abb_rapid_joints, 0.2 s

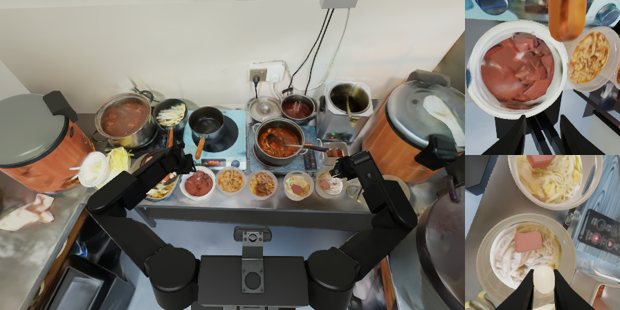R joints -58 50 63 -62 51 65 -52, 491 -401 162, 8 38 -92, 90 37 23, 18. L joints 66 -49 -80 86 109 33 -61, 480 247 200, 4 -38 -92, 8 -92 39, 31. Camera -86 38 1331, 50 2 -87, 2 -100 -1
T_ROB_R: MoveAbsJ [-58.1,50.1,62.8,-61.8,51.5,65.3,-52.5], vmax, fine, tool0;
T_ROB_R: g_MoveTo 17.7;
T_ROB_L: MoveAbsJ [65.7,-48.6,-79.7,85.9,109.5,32.8,-60.8], vmax, fine, tool0;
T_ROB_L: g_MoveTo 31.2;

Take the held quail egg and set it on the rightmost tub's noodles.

T_ROB_R: MoveAbsJ [-59.1,43.9,68.9,-50.1,56.9,63.0,-52.2], vmax, fine, tool0;
T_ROB_R: g_MoveTo 16.6;
T_ROB_L: MoveAbsJ [68.6,-48.9,-84.1,78.8,106.5,39.1,-66.6], vmax, fine, tool0;
T_ROB_L: g_MoveTo 32.4;
